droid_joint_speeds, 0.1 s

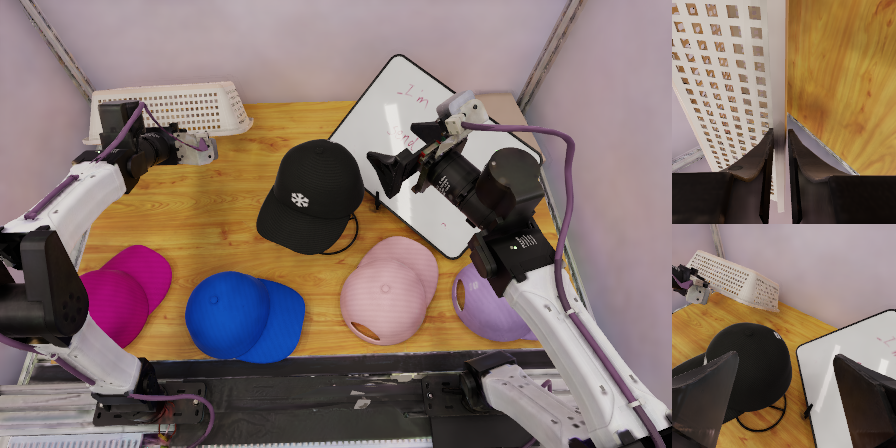R joints 16 57 50 10 -22 1, 330 -147 358, 79 61 5, 61 -79 2, 85. L joints -1 100 74 -12 6 88, 508 315 180, 78 -12 -62, -62 -3 -78, 9. Camera -84 -48 847, 49 0 -87, -3 -100 -1

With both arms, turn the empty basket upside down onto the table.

[0.00, -0.01, 0.02, -0.02, 0.00, -0.02, 0.00, -0.03, -0.07, -0.91, 1.18, -0.06, 0.00, 1.00]
